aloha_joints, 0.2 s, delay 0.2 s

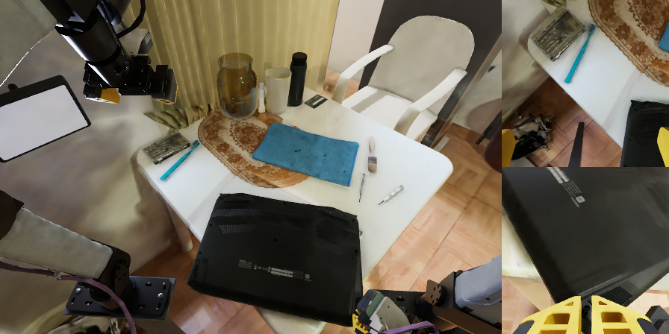R joints 153 87 25 -58 48 113, -20 -164 46, 63 52 -58, 73 -65 20, 3. L joints -15 79 98 -84 -8 -14, 275 260 314, 45 2 -89, 2 -100 -2, 93. Camera -152 12 592, 67 7 -74, 6 -100 -3
[-0.260, 1.371, 1.715, -1.472, -0.136, -0.242, 1.00, 2.678, 1.510, 0.441, -1.018, 0.832, 1.971, 0.03]

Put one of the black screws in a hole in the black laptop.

[-0.260, 1.371, 1.715, -1.472, -0.136, -0.242, 1.00, 2.681, 1.515, 0.437, -1.003, 0.830, 1.971, 0.00]
